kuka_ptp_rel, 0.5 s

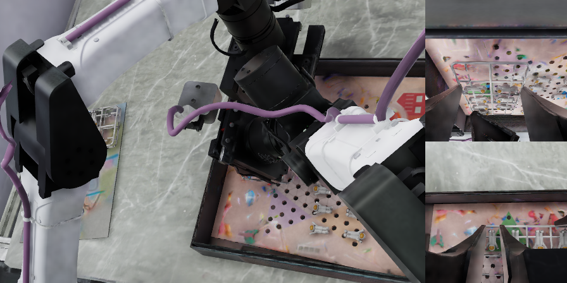R joints 48 113 64 9 -33 -24, 266 104 57, 3 85 -53, 100 -4 0, 19. L joints -31 136 120 -74 1 -27, 358 69 51, -2 -1 -100, -6 -100 1, 76. Camera 2 -200 718, 36 44 -82, 21 -90 -39

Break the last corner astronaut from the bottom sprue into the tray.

R: PTP_REL {A1 0.06, A2 -0.65, A3 0.09, A4 -0.44, A5 0.05, A6 0.28}
R: GRIP(0.0)
L: PTP_REL {A1 0.00, A2 0.00, A3 0.01, A4 0.00, A5 -0.06, A6 0.00}
L: GRIP(36.2)
